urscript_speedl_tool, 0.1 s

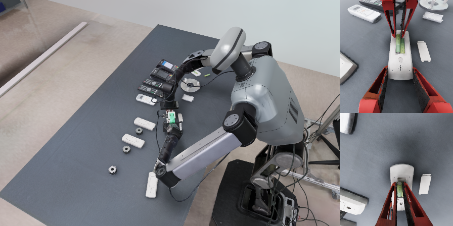R -1 1130 955, -1 100 10, 100 0 9, 9. L 12 1155 879, -7 65 76, 100 0 9, 49. Camera 1167, 0 76 64, 100 0 0

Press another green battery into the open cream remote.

speedl(in_tool([0.006, -0.002, -0.003, 0.00, 0.00, 0.00]), a=5) # right
rq_move(255) # right
speedl(in_tool([0.000, 0.000, 0.000, 0.00, 0.00, 0.00]), a=5) # left
rq_move(242) # left
